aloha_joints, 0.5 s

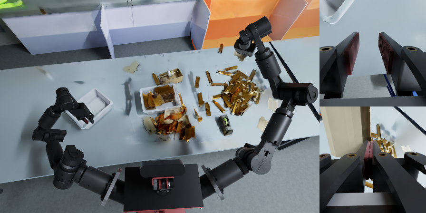R joints 29 32 24 -66 53 120 50, 620 -535 549, 45 -48 -75, -60 -79 14, 1. L joints 42 44 -84 -109 -83 128 -65, 375 465 231, 0 -2 -100, 2 -100 2, 29. Camera -120 15 1313, 48 -2 -88, -5 -100 0
[0.725, 0.768, -1.464, -1.911, -1.447, 2.239, -1.143, 0.34, 0.501, 0.552, 0.421, -1.160, 0.925, 2.100, 0.874, 0.01]

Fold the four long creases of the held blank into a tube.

[0.725, 0.768, -1.464, -1.911, -1.447, 2.239, -1.143, 0.35, 0.313, 0.915, 0.715, -1.093, 0.810, 2.130, 1.385, 0.00]
